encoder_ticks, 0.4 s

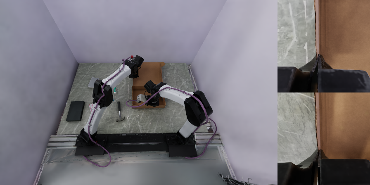R joints 37 98 63 -50 -7 -53, 241 -134 52, 0 17 -99, 100 1 0, 2. L joints -35 137 131 -55 -21 -30, 475 23 113, 57 3 -82, 1 -100 -3, 2. Camera -124 5 855, 52 -3 -86, -2 -100 2
2467,3164,2769,1484,1963,1441,2,1647,3611,3534,1422,1809,1707,2

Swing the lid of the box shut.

2463,3171,2766,1488,1955,1438,0,1647,3605,3519,1426,1810,1709,35
